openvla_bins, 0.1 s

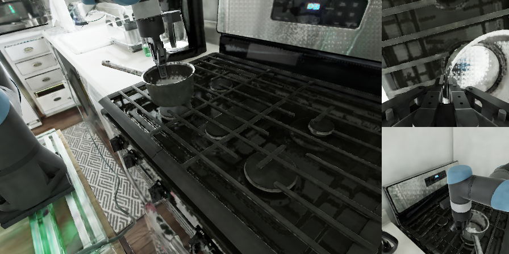R -91 -178 687, 18 84 52, 38 43 -82, 4. Camera 396, -12 -79 -61

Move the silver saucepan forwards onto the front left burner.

129 124 126 128 128 127 1
